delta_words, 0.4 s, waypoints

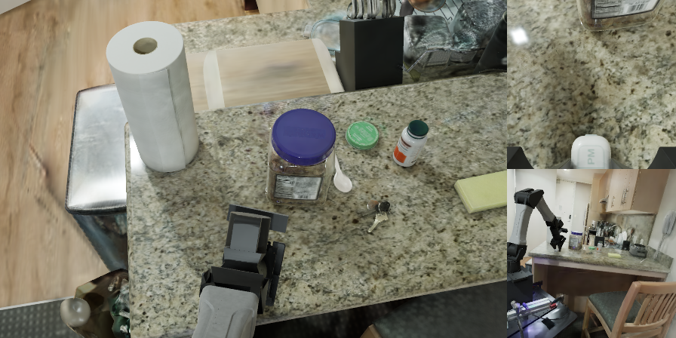R 0 784 279, 13 84 52, 97 -1 -23, 43. Camera 817, 0 83 56, 100 -1 0

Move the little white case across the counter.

R right 49 up 5 near 1 tipaway 5 cw 4 tipright 1 close 4
